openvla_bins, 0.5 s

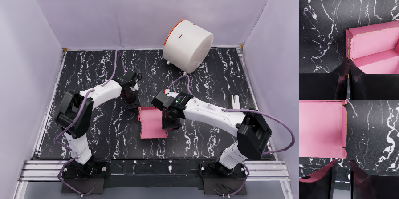R 86 125 926, -6 27 96, 100 1 6, 21. L -62 57 1029, 29 36 89, 95 -18 -24, 1. Camera 966, -1 -51 -86

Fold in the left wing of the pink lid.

129 140 136 138 125 133 61 128 128 128 128 128 128 2
